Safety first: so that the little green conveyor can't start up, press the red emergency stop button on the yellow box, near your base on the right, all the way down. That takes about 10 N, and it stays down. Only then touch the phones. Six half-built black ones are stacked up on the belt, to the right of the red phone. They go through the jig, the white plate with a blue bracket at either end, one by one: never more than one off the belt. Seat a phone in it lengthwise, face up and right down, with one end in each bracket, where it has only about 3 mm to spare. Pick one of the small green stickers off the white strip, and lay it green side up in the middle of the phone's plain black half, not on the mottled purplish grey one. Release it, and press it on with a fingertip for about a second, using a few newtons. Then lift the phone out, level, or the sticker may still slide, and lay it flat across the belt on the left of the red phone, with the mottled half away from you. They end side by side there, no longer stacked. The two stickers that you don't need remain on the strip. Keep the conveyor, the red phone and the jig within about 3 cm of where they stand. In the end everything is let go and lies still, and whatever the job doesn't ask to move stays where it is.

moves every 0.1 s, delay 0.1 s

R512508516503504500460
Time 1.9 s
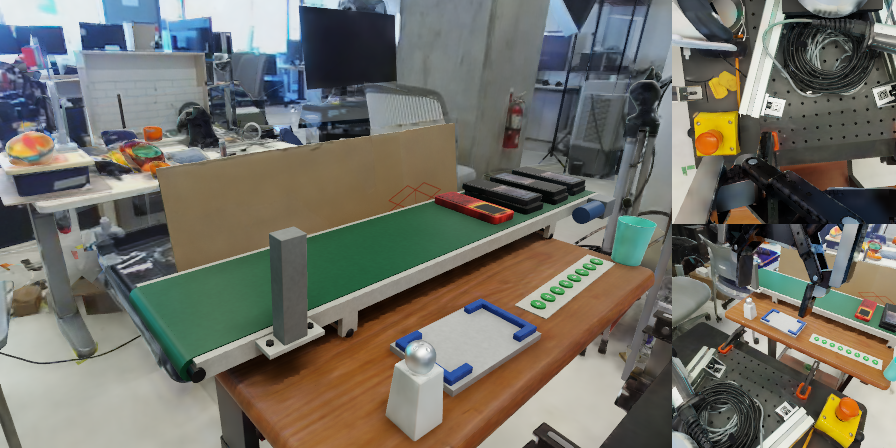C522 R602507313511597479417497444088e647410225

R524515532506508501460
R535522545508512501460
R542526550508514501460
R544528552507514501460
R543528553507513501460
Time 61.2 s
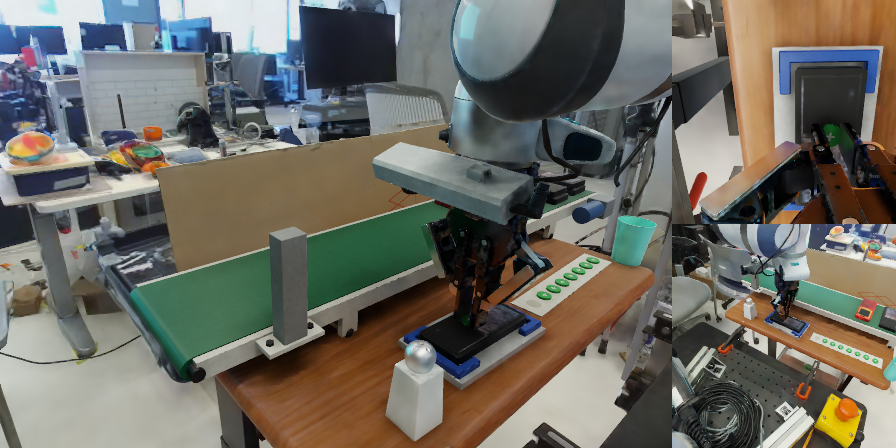C522 R538567348499600501440498580016e582415285

R492488490
R490494490
R494500493
R497505496
R499508498
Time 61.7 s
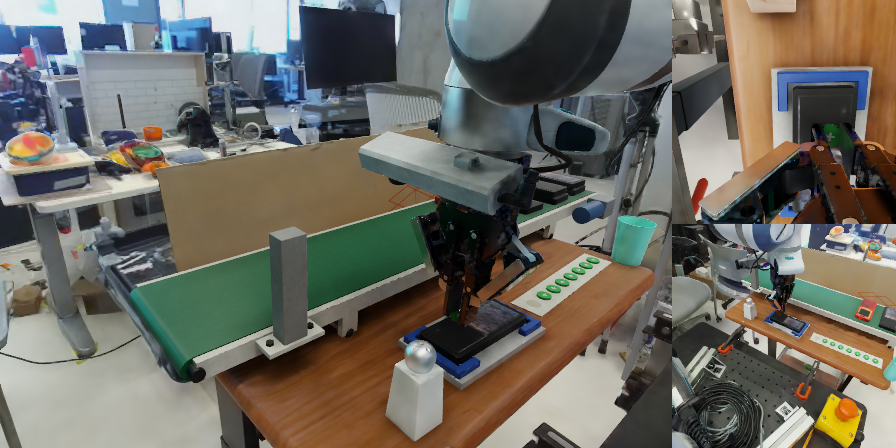C522 R535566345499600501440498580016e582415283

R499511500
R498510501
R497509503
R497505504
R496503504
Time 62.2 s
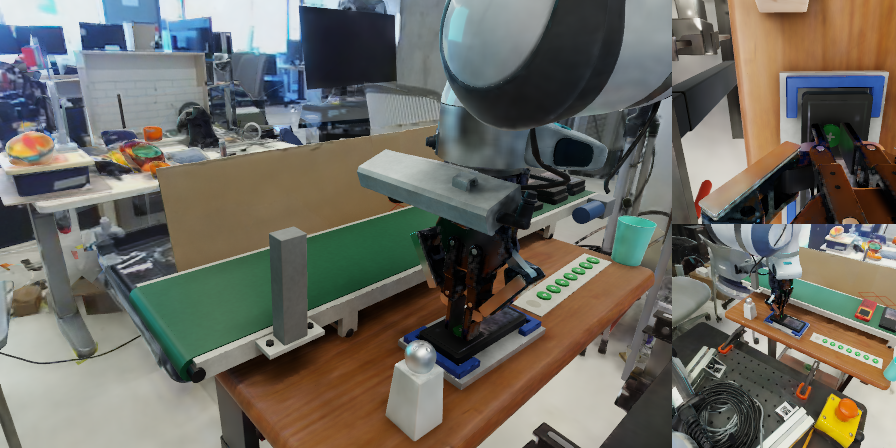C522 R535570344501600500439500580016e580416284

R496500504
R496499504
R496499504
R497499504
R497499503
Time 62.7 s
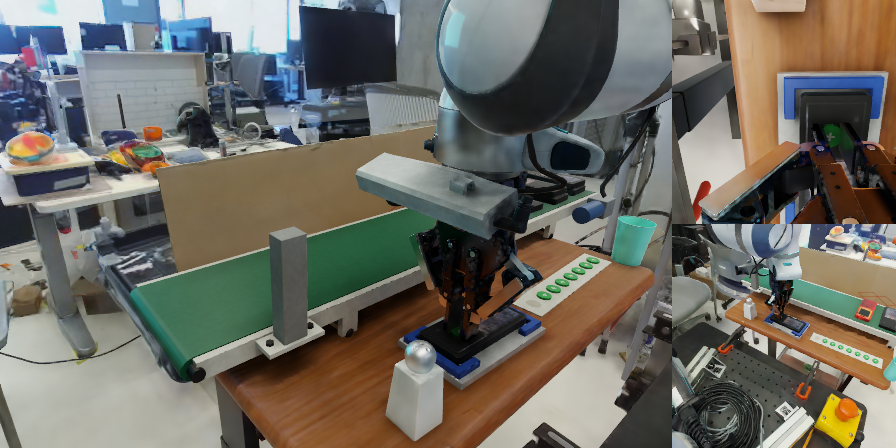C522 R535570344500600501440500580016e580417284

R499500502
hold
hold
hold
hold
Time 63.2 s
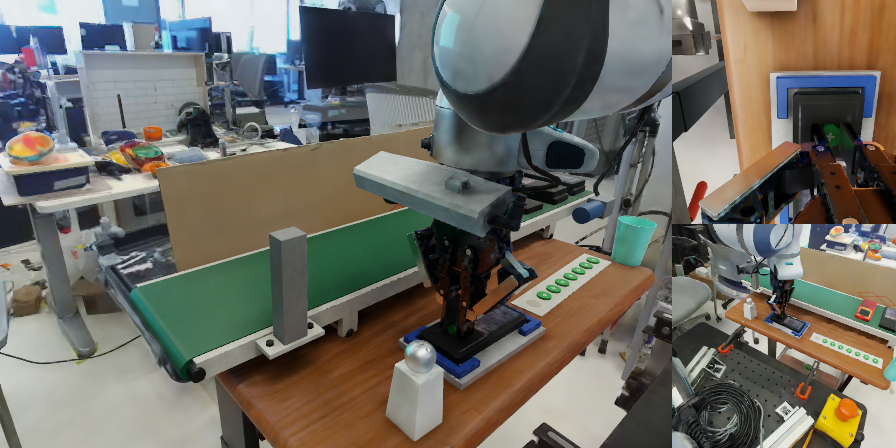C522 R534570345500600501440500580016e579417284

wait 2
R500500499500500500514
R500501499500500500513
R500501499500500500513
hold
R501495499
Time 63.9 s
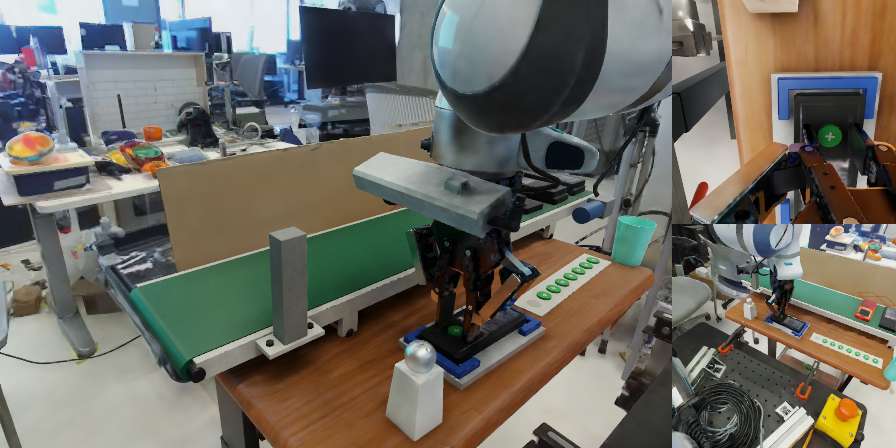C522 R534570345500600500440500580029e579417284

R502489498
R501488499
R501487500
R501489500500500500471
R502491500500500499471
R503496500500500499475
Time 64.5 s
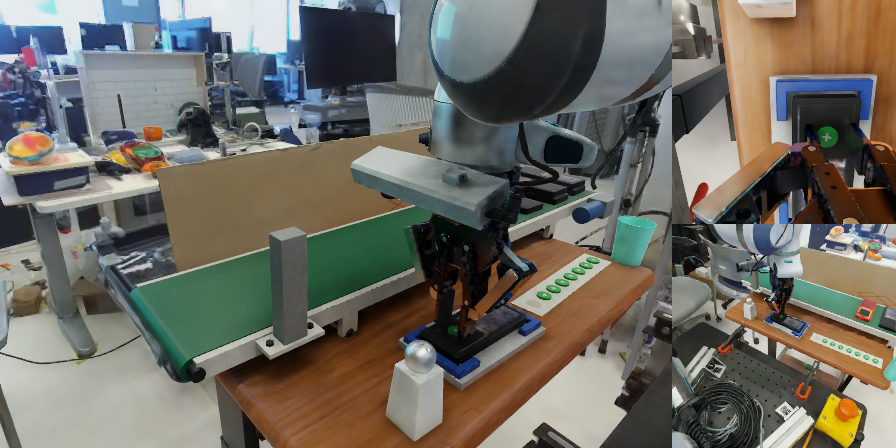C522 R534568345500600500440500580016e580416284

R503500501501500499485
R504500501501500499495
R504502501
R504504501
R503506500
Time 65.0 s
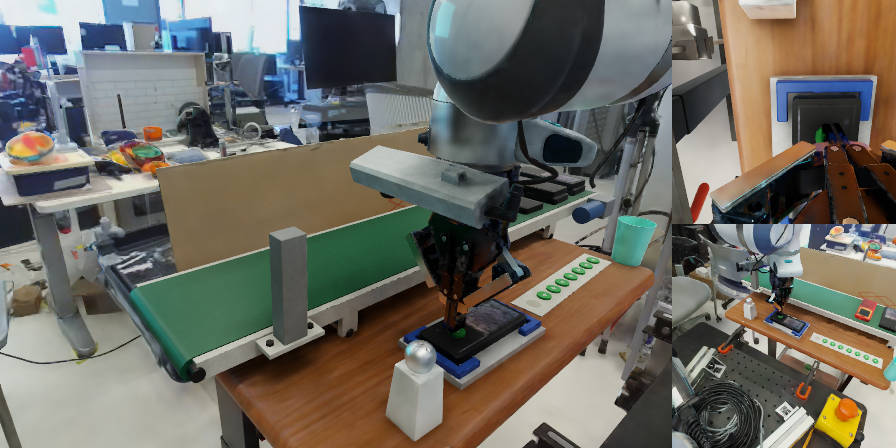C522 R534569344500600500440500580001e580416284

R503507499
R502505500
R500503501
R500503501
R500503501
R500503501
R500503501
R500503501
R501503500
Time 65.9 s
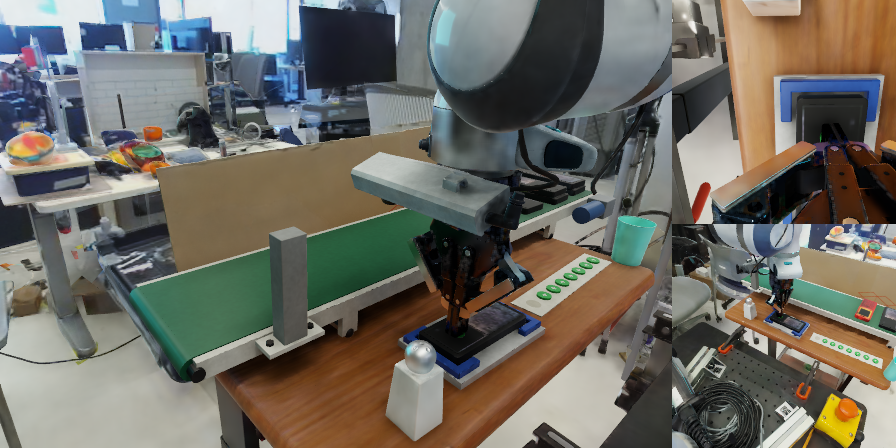C522 R534570344501600500440501580001e579417284

R501503500
R502503499
R502503499
R503503499
R503503498
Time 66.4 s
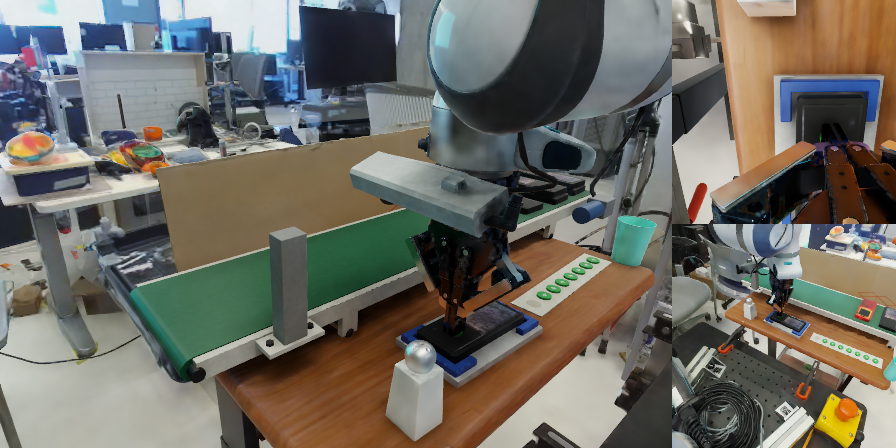C522 R534570345500600501440500580001e579417284

R502503499
R501502499
R501502499
R501502499
R501502499
R501502499
R501494499
R501487499
R501483499
R501479499
R501479499
R502480499
R503481498
R504483498
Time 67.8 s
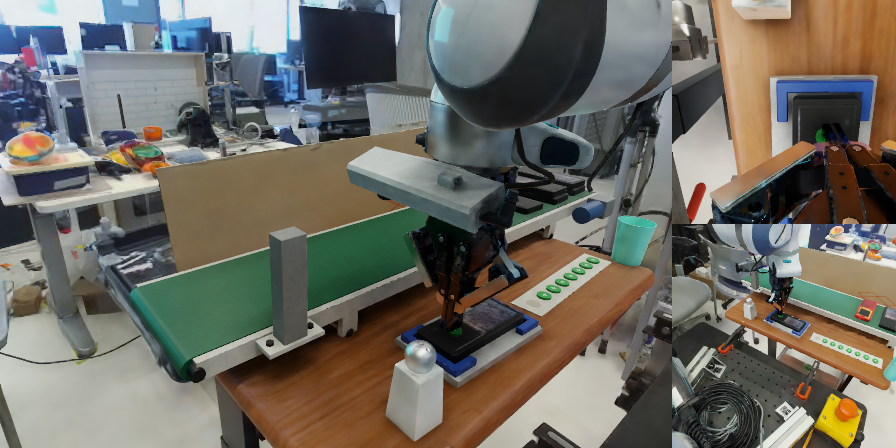C522 R533569345500600502440499580001e579416284

R504484497
R504484497
R503485497
R503489496
R503494497
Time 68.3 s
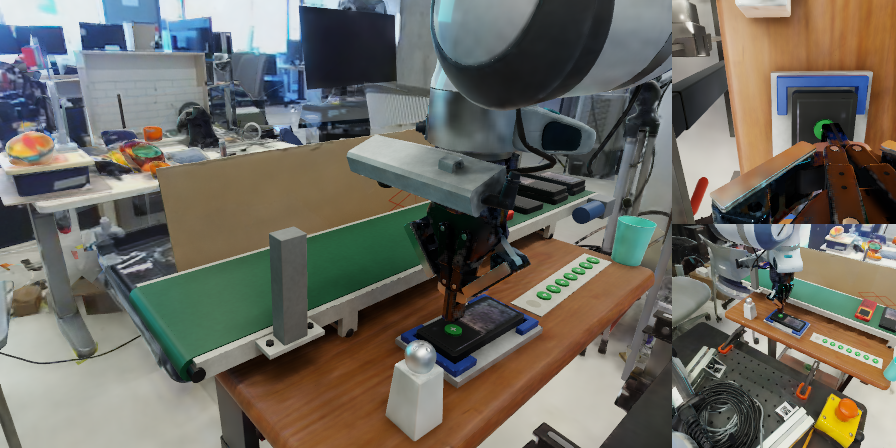C522 R533565345501600501440500580001e581415283

R502499497
R501502499
R500503500
R499503501
R499502502
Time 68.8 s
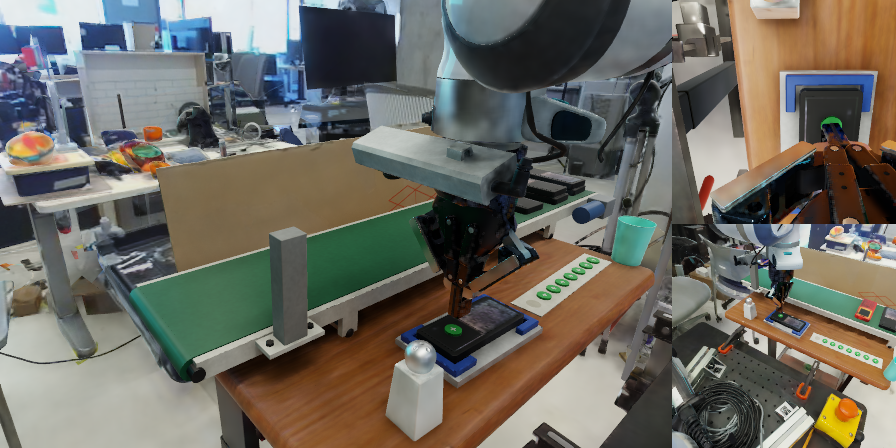C522 R534564344501600500440500580001e583414282

R499502503
R499502503
R499502503
R499502503
R499502503
R507503510500500500540
R515504517500500500540
R517505519500500500540
R516506519500499501540
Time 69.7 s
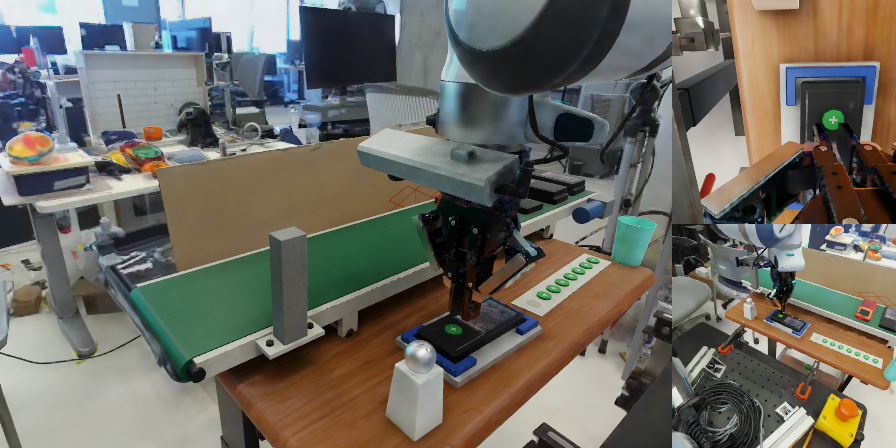C522 R537565346502600500441501581023e583414283

R509507513500498501540
R503508508501497501540
R498510504501497502535
R495511502500497502526
R495513501500497502517
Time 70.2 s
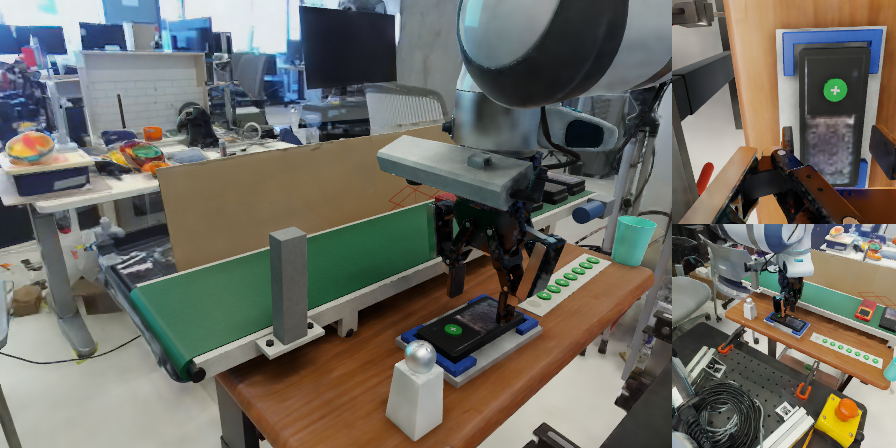C522 R541567349503600501442501581069e582415285

R494514502500498502507
R494514503500498503500
R494514503500498503500
R494512503499498503500
R494510503499498503500
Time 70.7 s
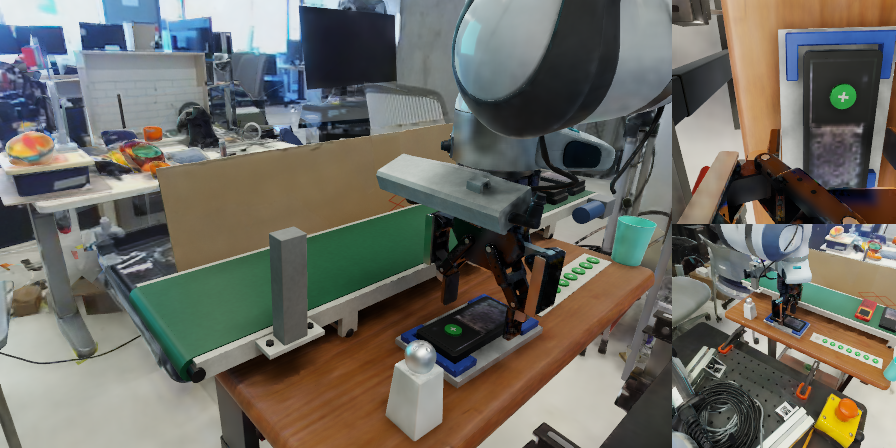C522 R541571349503600501441501581076e580417286

R493506503499498503500
R493504503500498503500
R493502503500498503500
R493502502500498503500
R493502502500498503500
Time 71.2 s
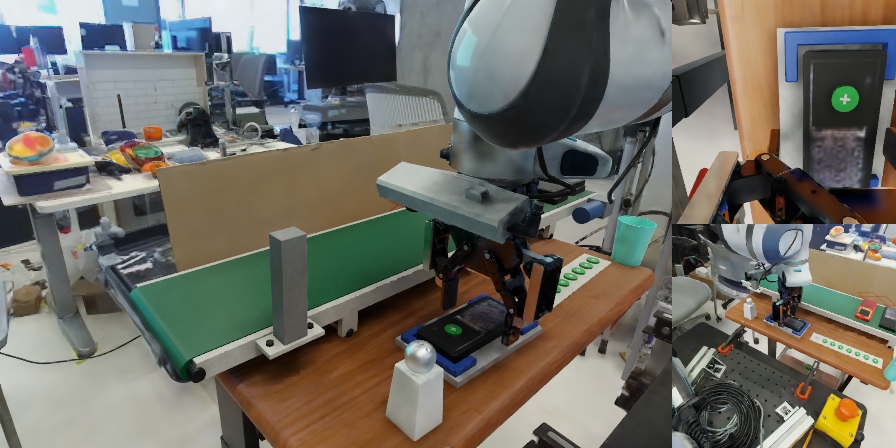C522 R541573349502600501441501581076e579418287

R495502502
R497501502
hold
hold
hold
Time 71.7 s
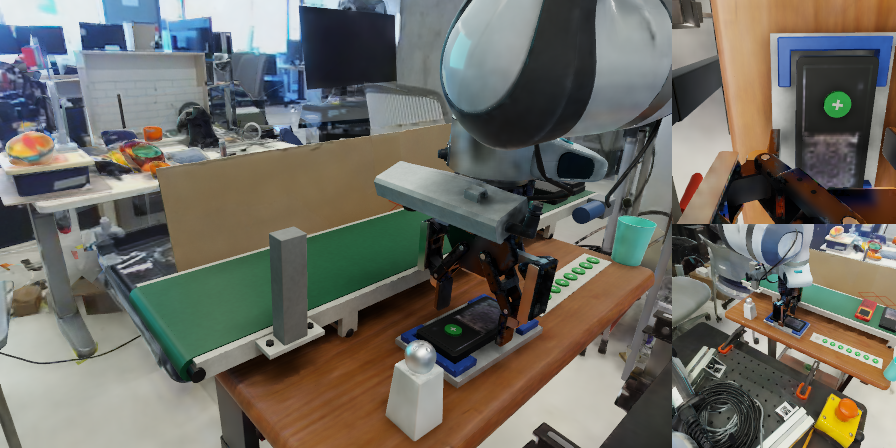C522 R540573350500600501440500580076e579419288

hold
hold
R501500499500500500460
R501501500500500500460
R501501500500500500463
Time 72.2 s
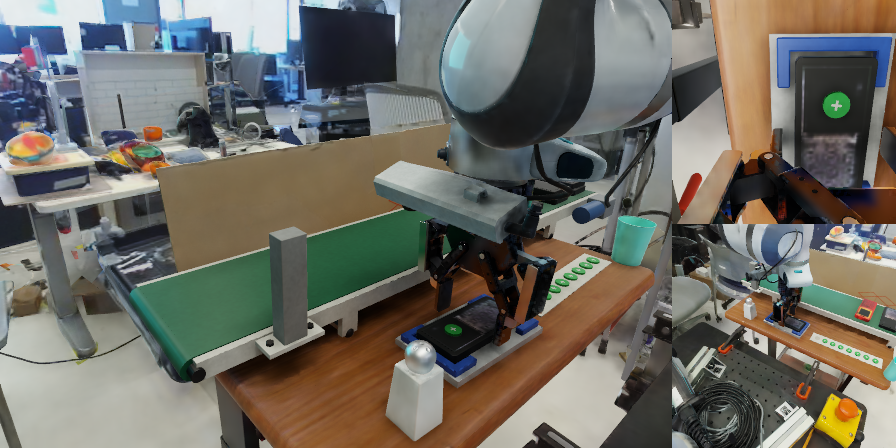C522 R539573350500600501440500580063e579419288

R501501500500500499473
R500501499500500499482
R501501499500500499483
R501501499500500499483
hold
R501493497
R501486494
R501473494
R501460494
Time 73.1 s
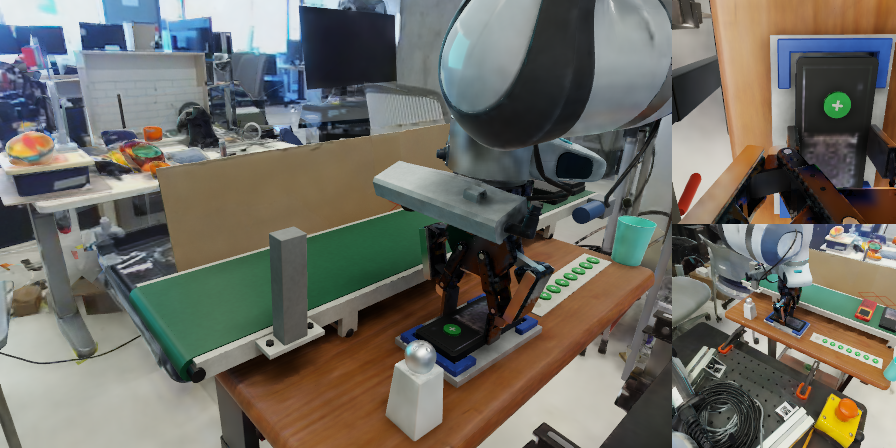C522 R539572350501600501439499579053e580418287

R503446500499490500490
R505438504498480500490
R508446515498471500490
R511458526498465500490
R512474537498463500490
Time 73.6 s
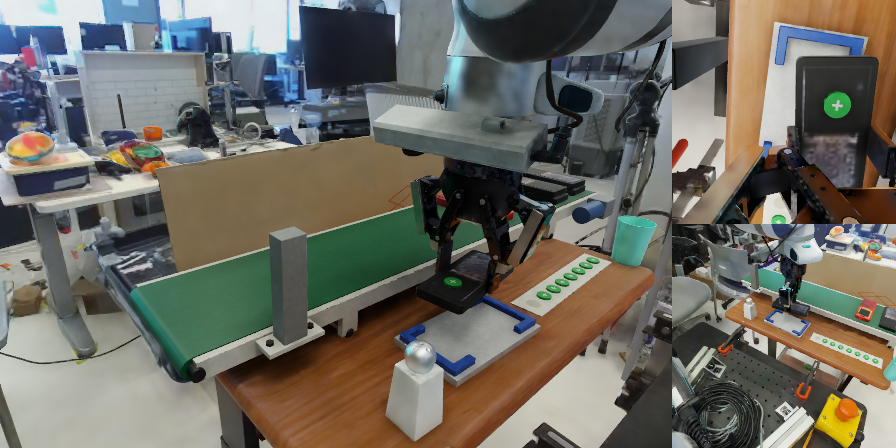C522 R538557354500600502421499561053e587413285

R512486545498462499490
R509493549498461499490
R506498551499460498490
R503501552499460498490
R503502553499460498490
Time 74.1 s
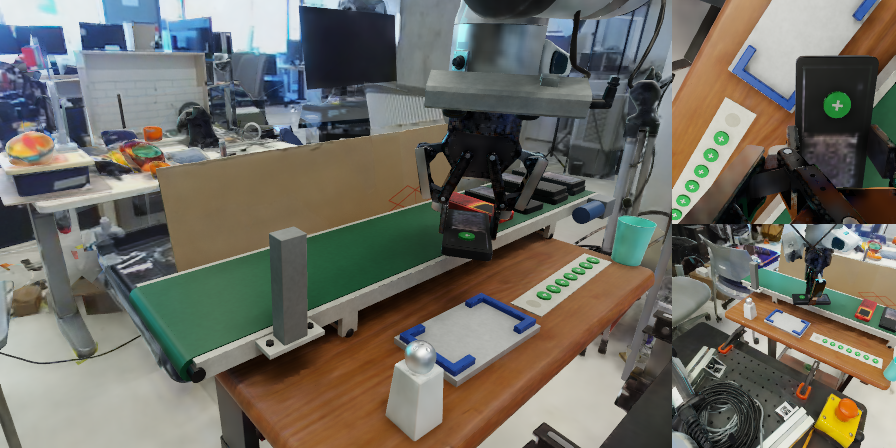C522 R542553372499600502402498517053e589414292

R502501554499460498490
R503500555499460498490
R503499555499460498490
R502499556499460498490
R502503554499460498490
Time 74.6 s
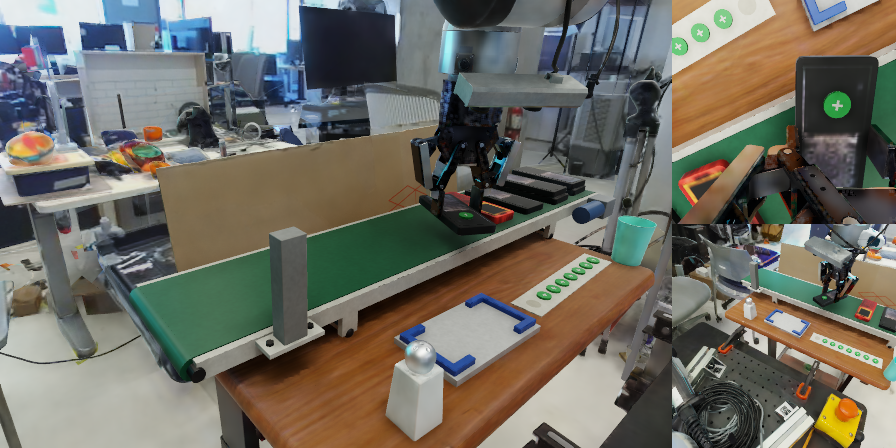C522 R543553391498600501405499467053e589421303

R502506553499460498490
R501512538499472498490
R500516524499483498490
R500515513499492498490
R499513507499496498490
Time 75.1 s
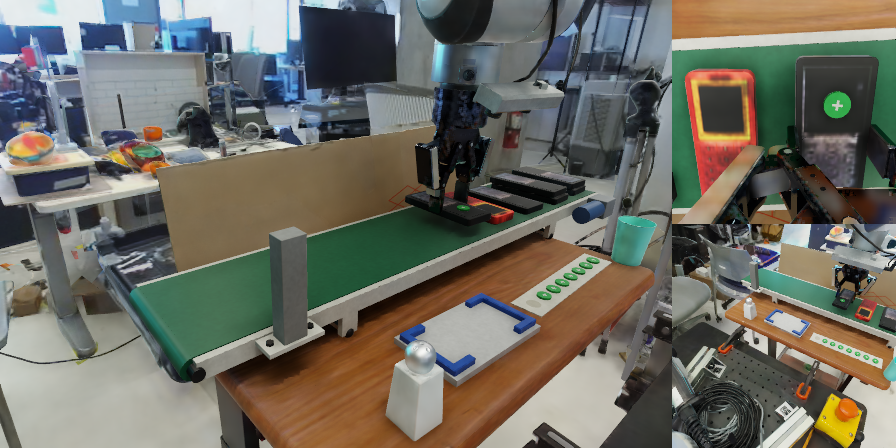C522 R545559403499600500421499439053e589429312

R500508507500497499490
R501504507
R503502508
R504500509
R503500509
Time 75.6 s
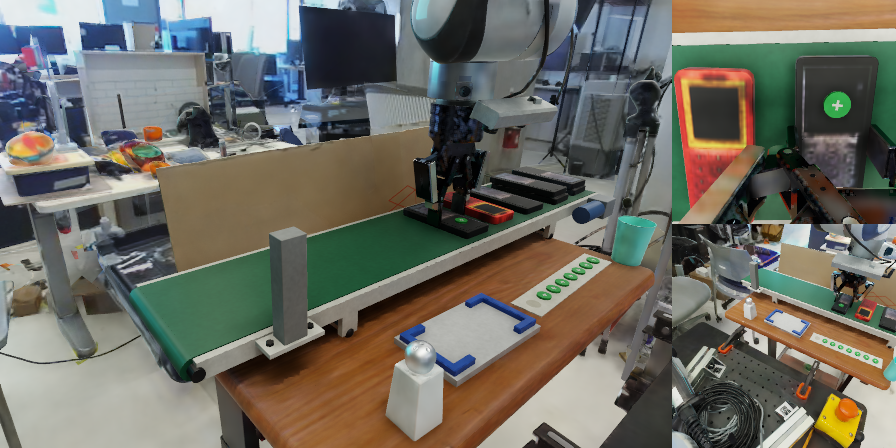C522 R545562403499600499422499438053e588432314

R503500508
R502500507
R501500506
R501500506
R501500506
R501500505
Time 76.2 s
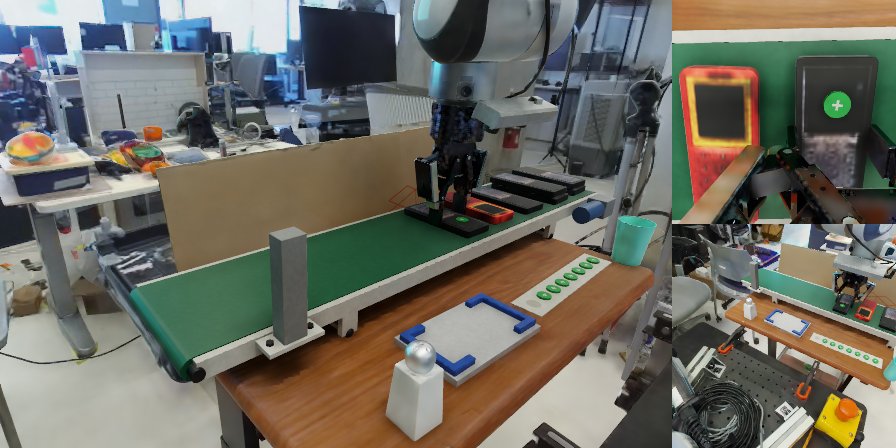C522 R545562404499600500422499438053e588432314

R501500504
R501500503
hold
hold
hold
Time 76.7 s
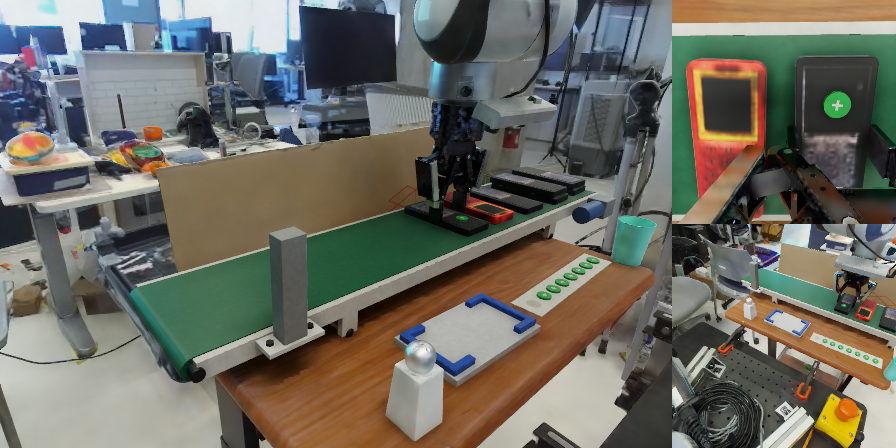C522 R545562405500600500422500437053e588433315

hold
R500501499500500500514
R500501499500500500511
R500501499500500500511
hold
R499481500
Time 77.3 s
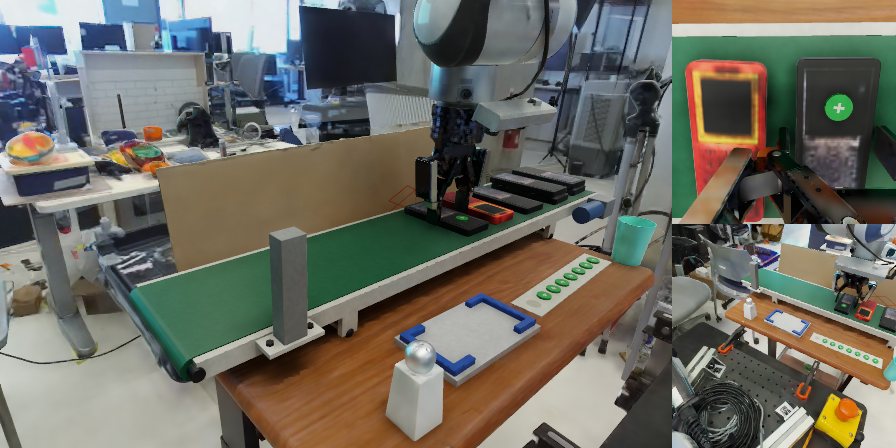C522 R546563405500600500422500437064e589432315

R499463500
R512455508
R526452514
R543463524498500499506
R554477532498500499506
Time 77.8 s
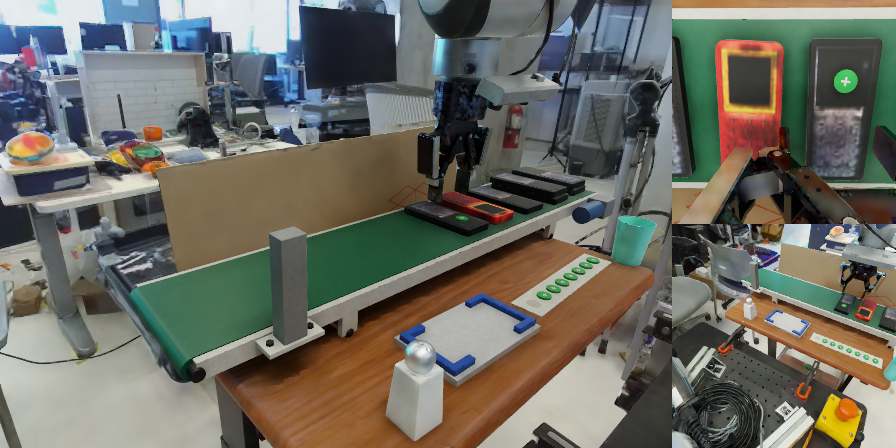C522 R549552411499600502423500437065e592430315

R558489536498500499505
R558495537
R554499539
R551500541
R548500542
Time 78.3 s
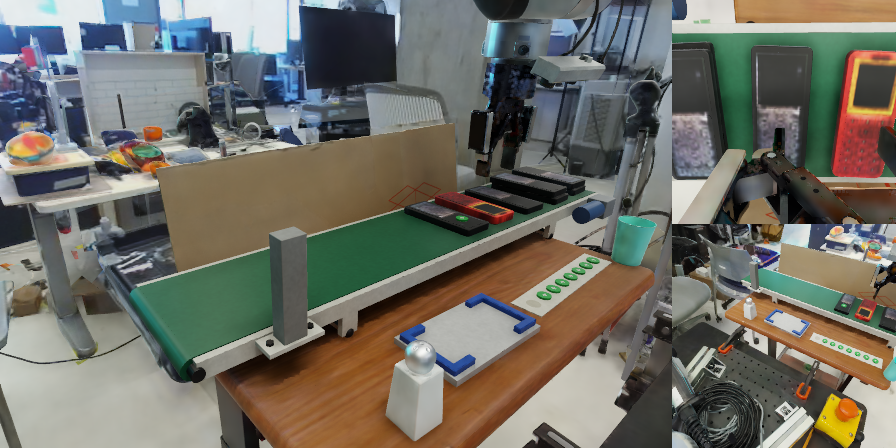C522 R572549426499600503422501437070e600433321

R547500543
R544505542
R541511541
R525517528
R509522517
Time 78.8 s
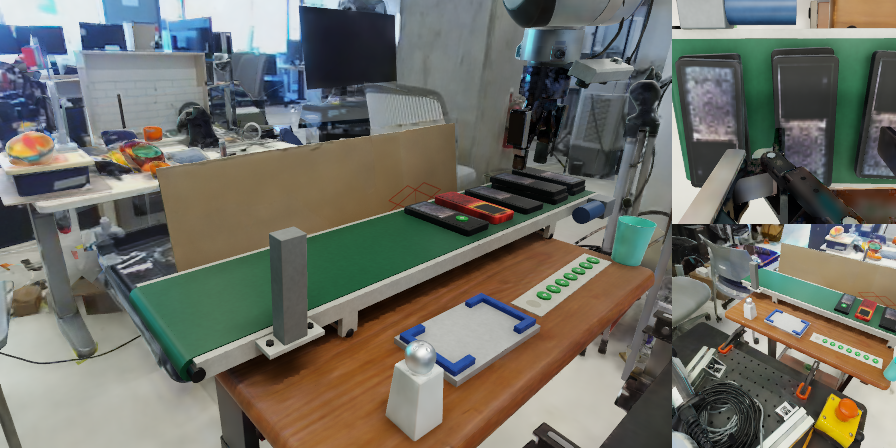C522 R592552441501600502422502437070e606441329

R495521507
R489517502
R488510501
R490506501
R491501501
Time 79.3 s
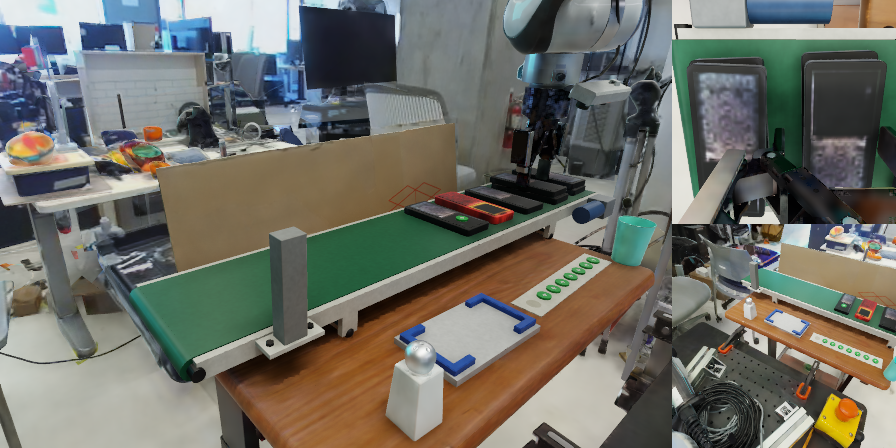C522 R593559443501600501423502436070e607448332

R491499501
R491497501
R491497501
R491497500
R491498500
R493498500
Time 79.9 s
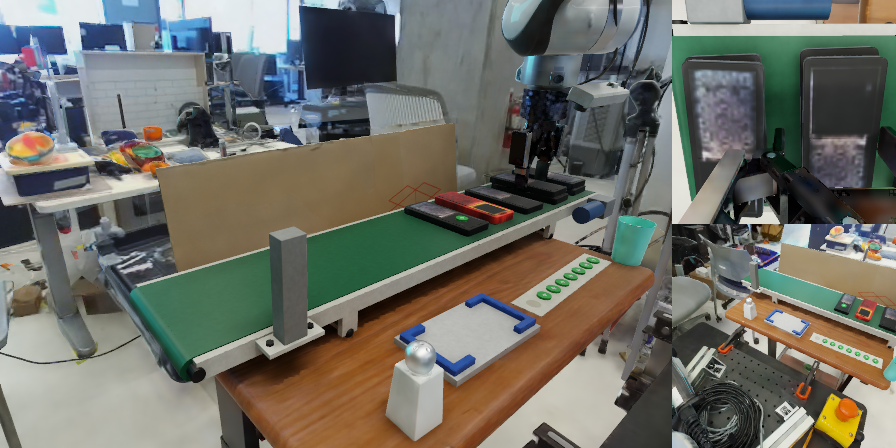C522 R592559443500600501423501437070e607449333

R496499500
hold
R502500499
R503500498
R503499499
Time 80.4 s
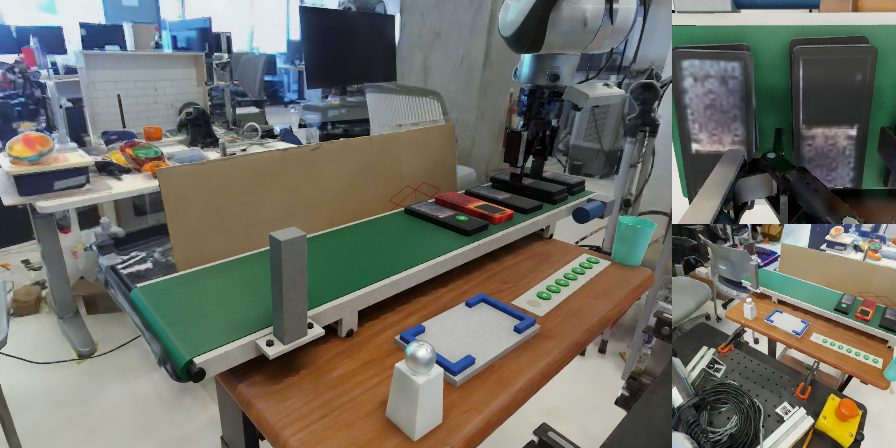C522 R591559443499600501423500437070e606449333

R502499499
hold
hold
hold
R500500500500499500465
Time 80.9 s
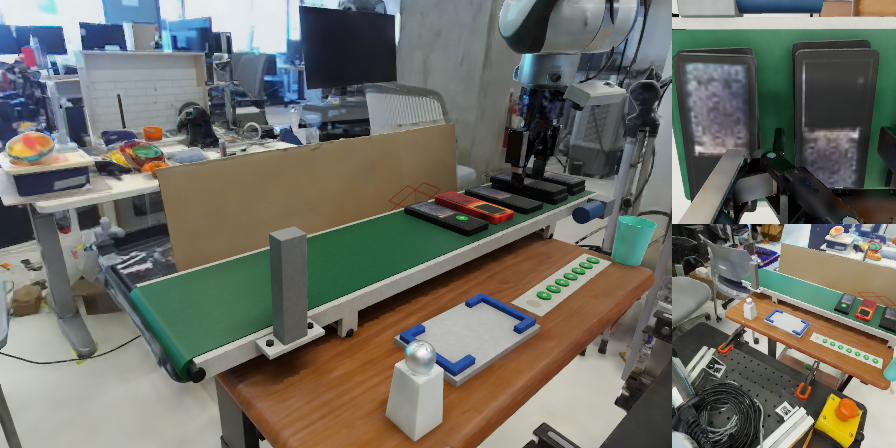C522 R591559443500600501423500437070e606449333

R500501500500499500465
R500501500500499500469
R500501500500500500478
R500500500500500500483
R500501500500500500483
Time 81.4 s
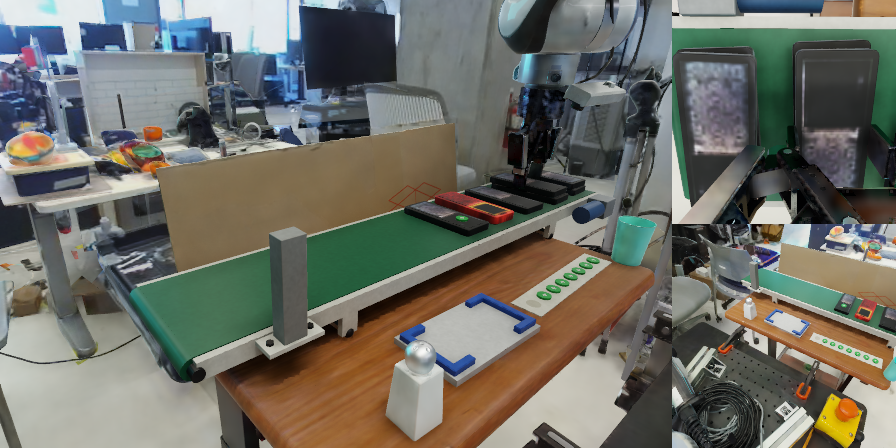C522 R591559443500600500423500436053e606448332

R500501500500500500483
hold
R500486500
R500472500
R490464490500510500490
R481459479500521500490
R466468462499527500490
R456479447499528499490
R451489437499528499490
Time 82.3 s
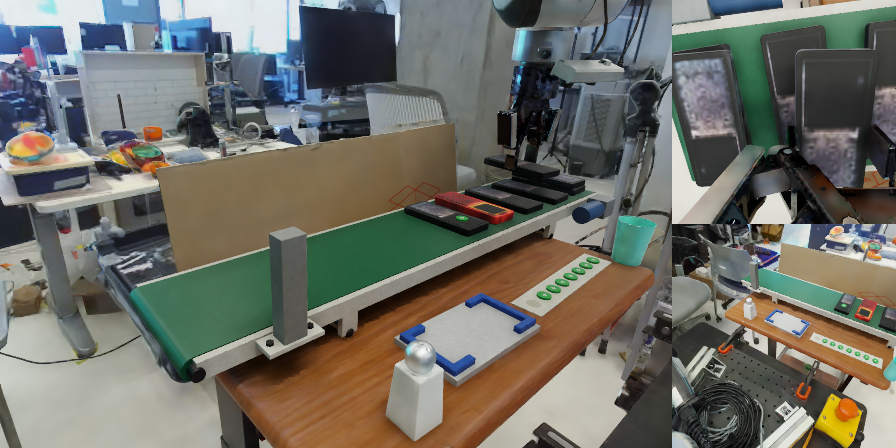C522 R582549439499600500413500452053e602442328

R451494434500527499490
R453495434501527500490
R455495434501527500490
R457494435501528501490
R457493435501528501490
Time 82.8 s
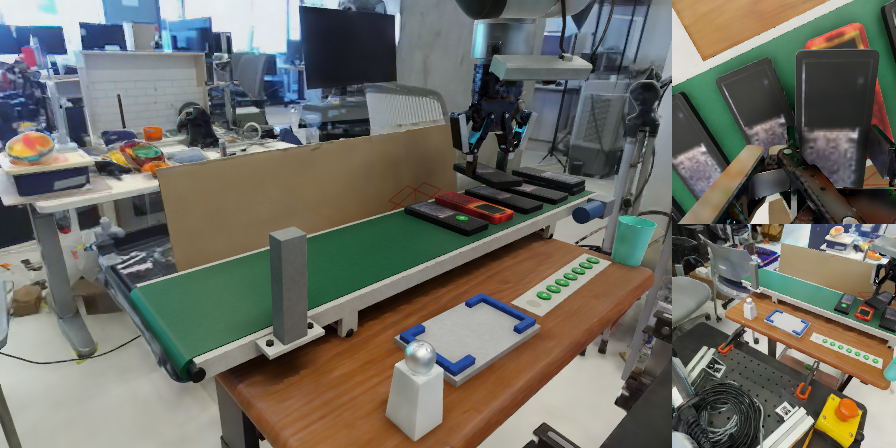C522 R560550419501600499402501480053e593433317

R457493436501527501490
R457493436502527500490
R456494437502527500490
R456494437502527500490
R461495434502528501490
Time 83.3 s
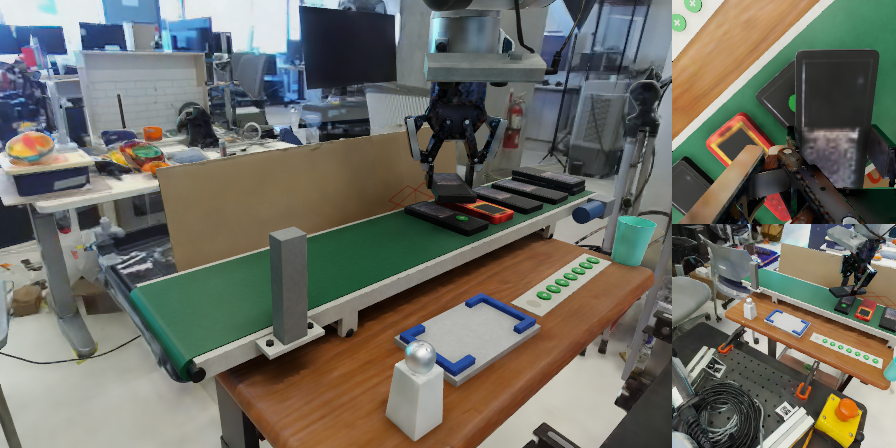C522 R540549399501600499401501511053e586426306

R466495432502529501490
R482495426501530501490
R495494422501531501490
R513494419501530501490
R527493418501529502490
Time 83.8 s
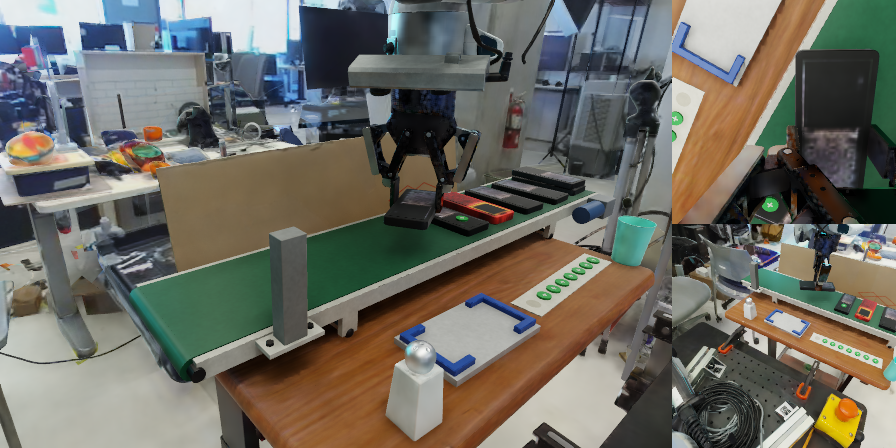C522 R528550377502600500410502543053e583419295

R536501419501529502490
R540508420501530502490
R535529435501531501490
R528546449501530501490
R519546467501522501490
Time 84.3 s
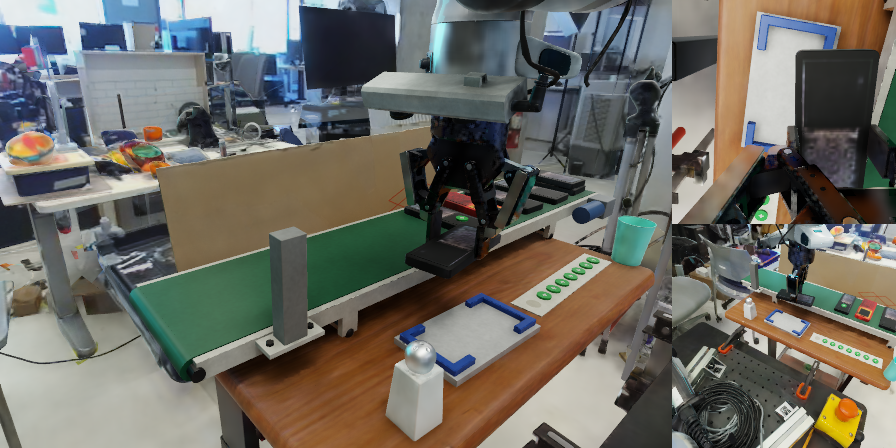C522 R537556355501600499431502572053e587413286

R512541480501514501490
R505530488502508501490
R502521491501505501490
R501514492501503501490
R501509493501503502490
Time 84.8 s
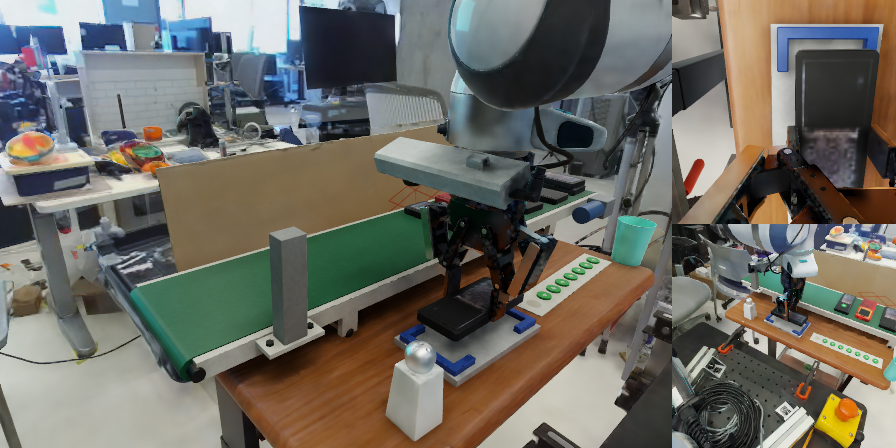C522 R540568351502600500438502579053e582416287

R500505494501503502490
R500502494
R500501493
R500501493
R500501493
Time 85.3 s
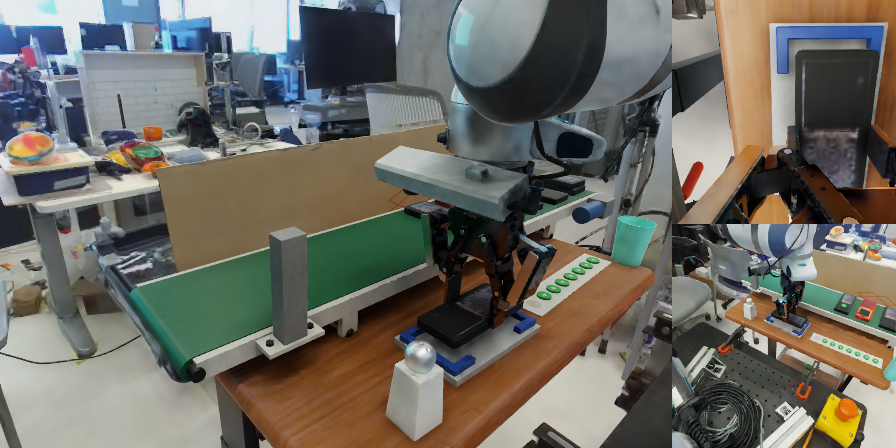C522 R540569351502600500439501579053e581417288

R501501493
R503500494
R503499495
R502497497
R501496498
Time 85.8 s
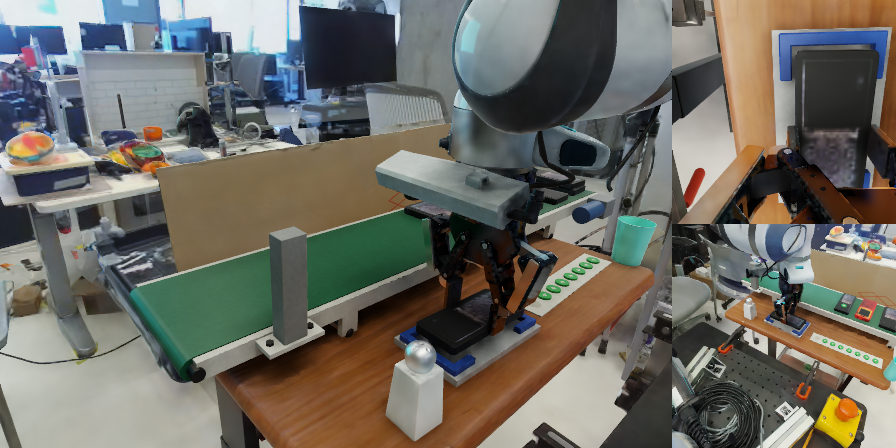C522 R540571350501600501440500580053e582417288

R500496499
R500496499
R500497499
hold
hold
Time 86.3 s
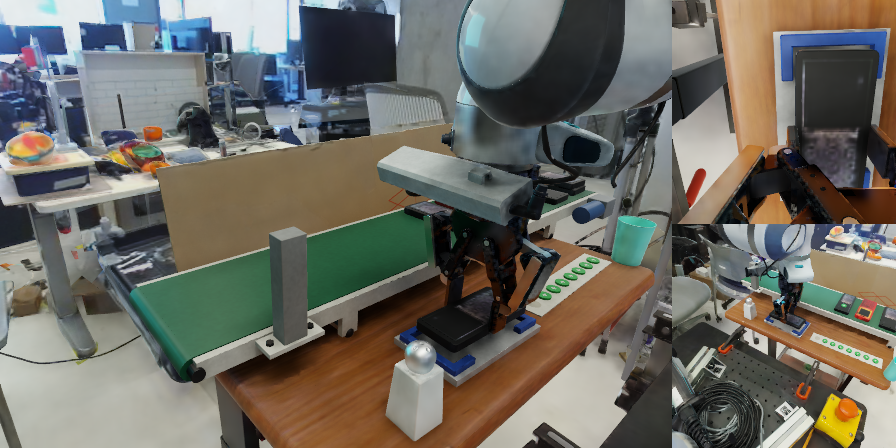C522 R540569350500600501441499580053e582416288

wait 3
R500504501
R499507502499498499490
R499509502
R499509503
R499508503
R499507504
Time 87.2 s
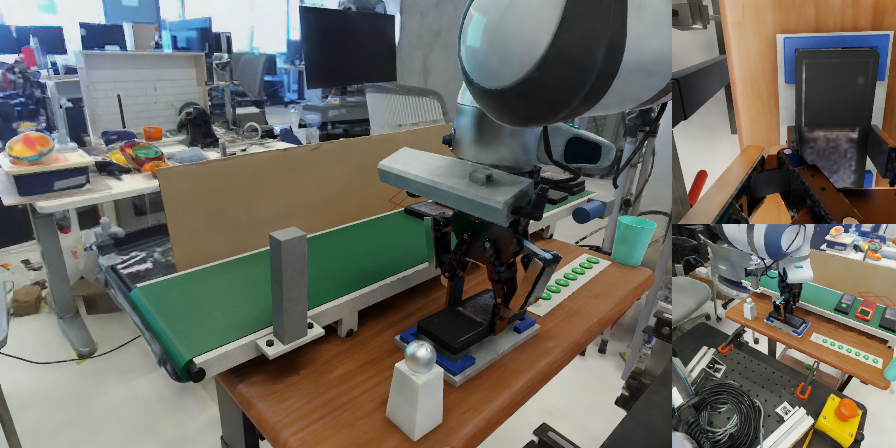C522 R540570349500600500441500580053e583416288

R499506505
R499506505
R499506505
R498506505
R498505505
R498503504
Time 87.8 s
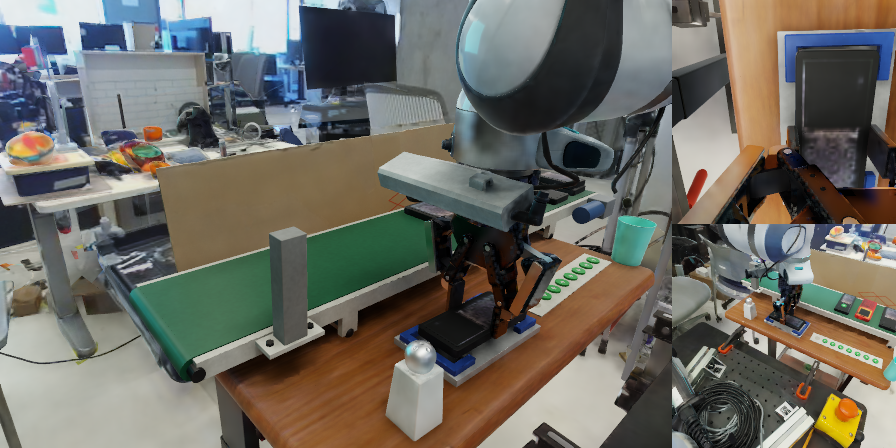C522 R540571350501600500440500580053e582417289

R498501502
hold
hold
R500498498
R500499498
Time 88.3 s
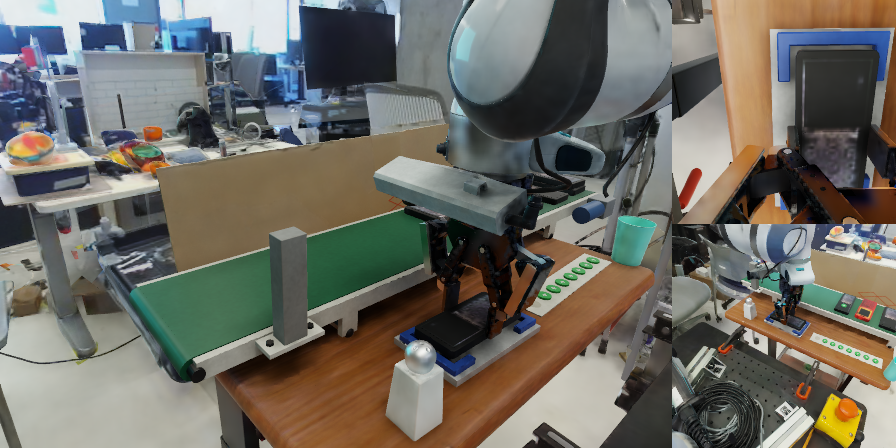C522 R540572350501600500439501579053e581418289

R500499498
R500499498
R500498499
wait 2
R500499499
R500500499
R500502499
R500503499
R500504499
R501505499
R501505500
R502505500
R502505500
R502505500
R501505500
R501504501
R501503501
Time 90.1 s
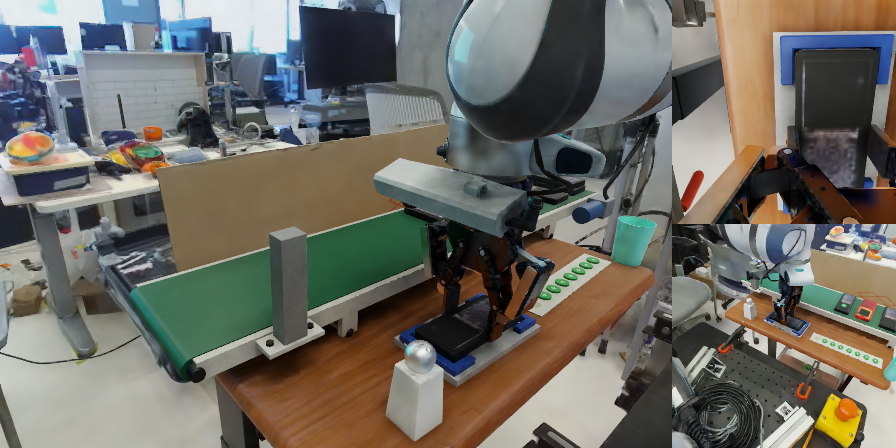C522 R540573350501600499439501579053e581418290

R500502502
R499501502
R499501502
R499501502
hold
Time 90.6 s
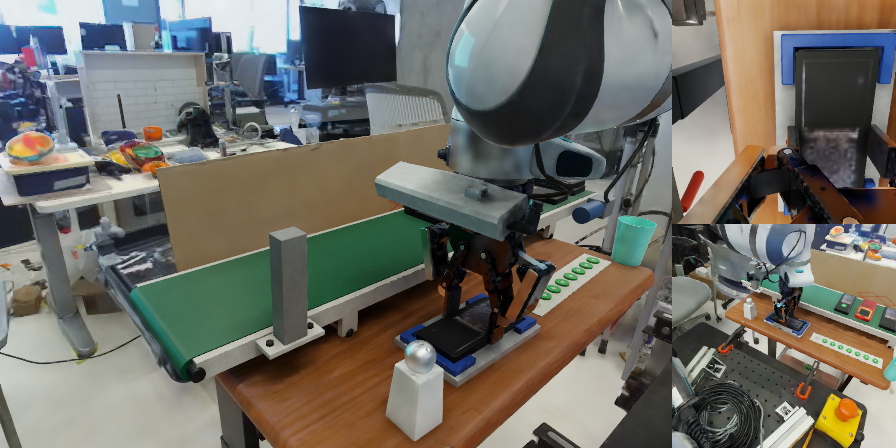C522 R540573350501600500439501579053e580419290

hold
hold
R500500500500500500518
R500499500500500500518
R500499500500500500518
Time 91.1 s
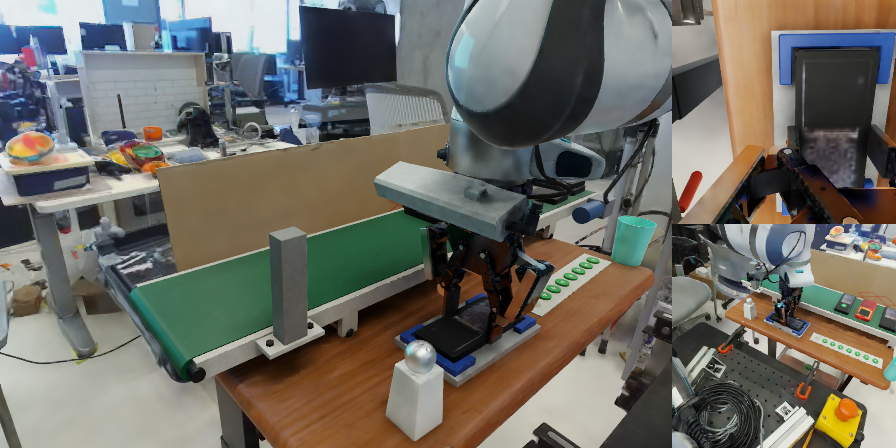C522 R540573350501600500439501579061e580419290

R500499500500500500509
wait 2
R501485499
R501472498
R516465508
R532462516500498500500
